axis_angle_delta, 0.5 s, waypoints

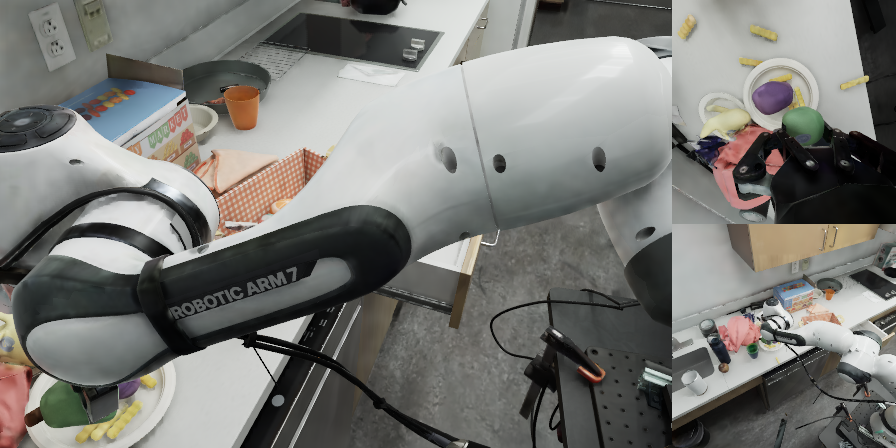R 787 188 293, 17 4 -98, -79 61 -11, 60. Camera 446 450 819, 16 -75 -65, -98 -21 0

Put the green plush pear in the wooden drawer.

position: -8.3 -4.9 0.7; rotation: 0.41 -0.04 -0.91 8.2; gripper: 2.0
